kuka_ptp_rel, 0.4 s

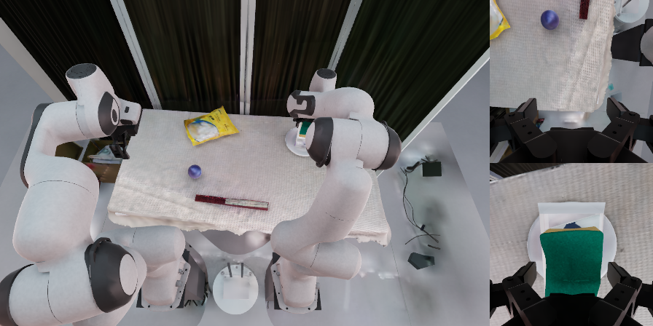R joints -20 23 12 -115 -7 138 -33, 598 -334 115, 0 0 -100, -25 -97 0, 85. L joints 6 -39 8 -145 5 106 56, 332 345 353, 0 -1 -100, -100 0 0, 85. Camera -187 -43 1165, 49 0 -87, 1 -100 1

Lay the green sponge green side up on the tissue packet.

R: PTP_REL {A1 -0.54, A2 -4.13, A3 0.75, A4 1.12, A5 1.45, A6 -5.14, A7 -1.01}
R: GRIP(84.6)
